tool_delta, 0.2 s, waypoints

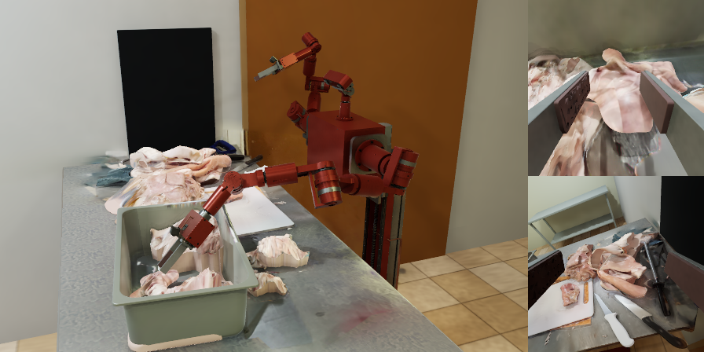R -22 358 2285, -87 38 -32, -20 31 93, 94. L -273 703 1210, -62 68 -40, -31 26 91, 47. Camera 780, 0 34 94, 100 0 0

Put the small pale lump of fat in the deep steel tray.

R501499498500500500500 L499500501500500500499
